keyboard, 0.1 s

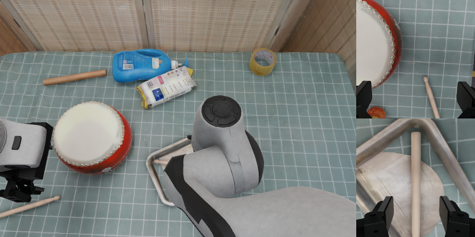R 76 728 187, 0 100 0, -13 0 -99, 47. L -291 550 119, 3 100 2, 0 2 -100, 85. Camera 869, 0 92 40, 100 0 0

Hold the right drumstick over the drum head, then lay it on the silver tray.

esc
